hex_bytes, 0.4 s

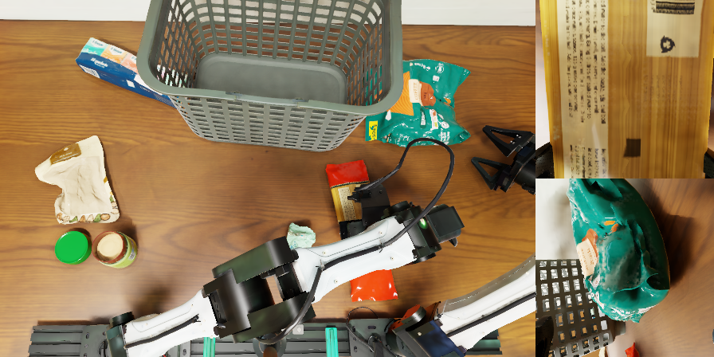R 488 717 326, -61 35 72, 22 94 -27, 98. L 223 758 143, -2 97 25, 99 0 11, 79. Camera 788, 3 94 33, 100 -3 0

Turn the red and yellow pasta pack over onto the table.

8008008008008008001998038008007FF802801A4F
